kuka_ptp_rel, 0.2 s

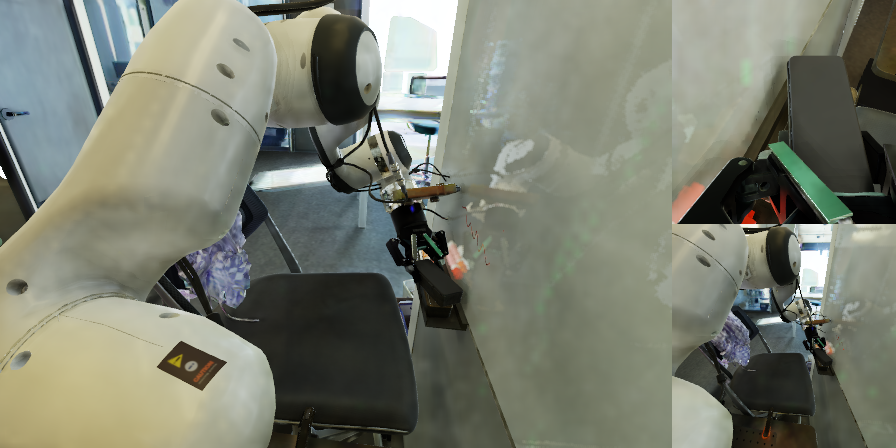R joints -10 44 -8 -83 -28 89 -36, 489 -295 163, -69 -35 -63, -46 89 0, 51. Camera -119 -180 583, 88 13 -45, 15 -99 1

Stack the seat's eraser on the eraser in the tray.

PTP_REL {A1 -0.03, A2 -0.34, A3 -0.04, A4 -0.42, A5 0.04, A6 0.41, A7 0.02}
GRIP(68.2)
